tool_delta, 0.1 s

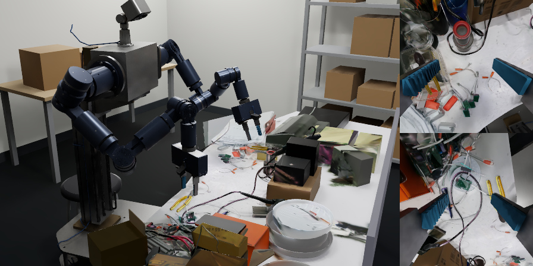R -38 760 1474, 1 100 0, -63 0 78, 65. L 257 717 1935, 29 92 -27, -66 -1 -75, 80. Camera 884, 0 34 94, 100 0 0

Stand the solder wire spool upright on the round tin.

done
